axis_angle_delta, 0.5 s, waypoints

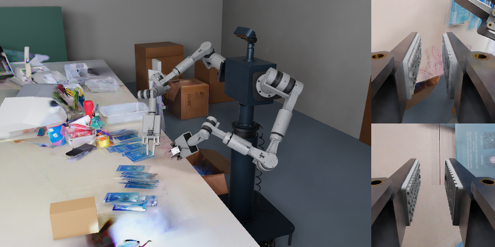R 540 58 71, 21 51 -84, 92 -39 -1, 20. L 459 187 112, 16 -79 -59, 25 -54 80, 18. Camera 939 1676 838, -32 -88 -34, -94 34 0

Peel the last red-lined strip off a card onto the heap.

right position: 1.0 1.0 -0.4; rotation: -0.35 0.29 -0.89 1.2; gripper: 2.2
left position: -0.5 0.9 0.1; rotation: -0.96 -0.19 -0.23 0.7; gripper: 3.0
